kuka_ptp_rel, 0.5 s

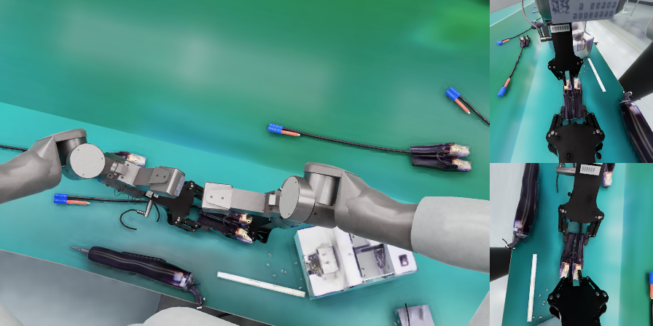R joints 97 22 -127 -106 71 33 14, 307 23 23, -4 35 -93, 100 9 -1, 12. L joints -76 62 122 -98 -46 -19 -37, 302 111 17, -7 -84 -54, -100 9 0, 44. Camera 108 -16 1061, 29 7 -95, 25 -97 0

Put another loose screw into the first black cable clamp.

R: PTP_REL {A1 6.46, A2 -0.32, A3 -1.18, A4 -3.30, A5 -5.47, A6 0.07, A7 7.35}
R: GRIP(14.2)
L: GRIP(27.8)
